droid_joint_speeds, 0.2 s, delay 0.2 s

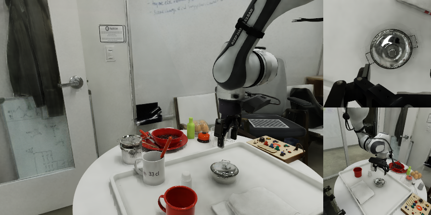R joints 3 39 -4 -115 5 153 -20, 594 -11 148, 0 1 -100, -26 97 1, 89. Camera 131 516 476, 83 -48 -28, -50 -86 -3

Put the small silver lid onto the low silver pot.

[0.00, -0.01, 0.00, -0.01, 0.00, 0.00, 0.00, 0.00]
